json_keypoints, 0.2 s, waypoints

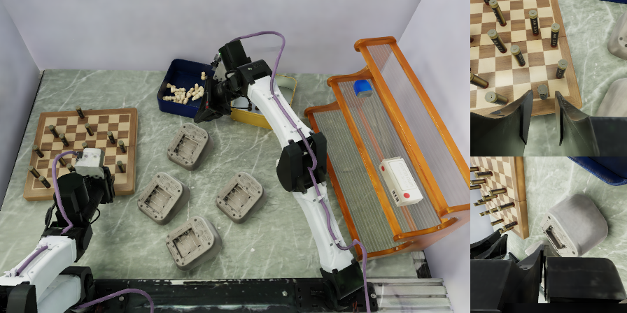R 463 44 124, 13 68 -72, 11 -73 -67, 0. L 296 285 75, 93 -7 -37, -7 -100 1, 29. Camera -171 -6 968, 51 -5 -86, -2 -100 5
{"right": {"points": [447.7, -37.3, 210.4, 462.2, 51.5, 130.5, 464.3, 36.9, 117.0]}, "left": {"points": [185.1, 293.7, 119.1, 294.7, 260.7, 75.6, 298.2, 309.9, 74.9]}}

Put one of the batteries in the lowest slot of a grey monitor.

{"right": {"points": [447.5, -37.7, 210.1, 462.0, 51.6, 130.6, 464.2, 37.0, 117.1]}, "left": {"points": [185.8, 294.6, 119.7, 296.6, 261.8, 79.0, 300.0, 311.1, 78.4]}}
